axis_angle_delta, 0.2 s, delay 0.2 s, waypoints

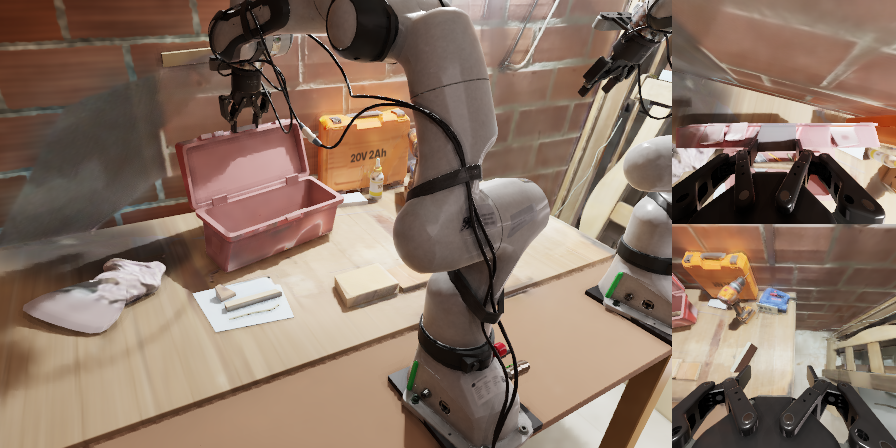R 298 -391 391, 49 1 -87, -1 -100 -1, 90. L 747 390 295, 26 5 -96, 19 -98 1, 63. Camera -408 725 633, 78 -41 -48, -47 -88 0

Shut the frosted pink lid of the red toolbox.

right position: 0.0 0.0 0.0
left position: -2.4 -0.4 1.8; rotation: 0.04 0.92 0.38 0.3; gripper: 4.0
